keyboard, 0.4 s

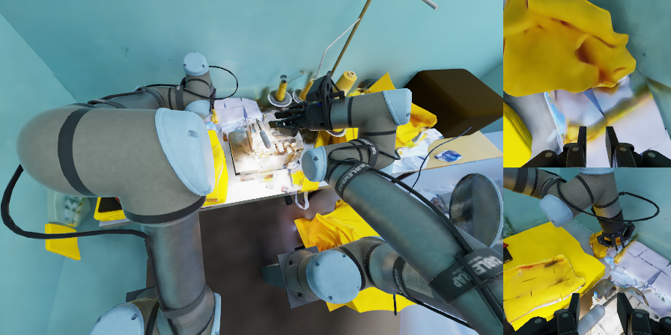R 118 414 416, -73 56 39, 47 0 88, 42. L -132 629 670, 2 92 38, 27 -37 89, 23. Camera 740, 9 86 50, 99 -10 0

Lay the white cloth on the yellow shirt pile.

R> x1 L> a6 f9 w3 i2 e1 l6
